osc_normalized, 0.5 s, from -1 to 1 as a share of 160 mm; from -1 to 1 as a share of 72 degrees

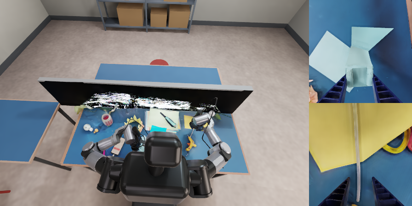R 439 -360 51, 19 -8 -98, -39 -92 0, 37. L 232 134 107, -5 -24 -97, -98 21 0, 40. Camera -95 9 1275, 55 1 -83, 4 -100 1

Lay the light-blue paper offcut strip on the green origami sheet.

[0.000, 0.000, 0.000, 0.000, 0.000, 0.000, 0.32, 0.203, -0.092, 0.092, -0.011, 0.000, 0.060, 0.32]
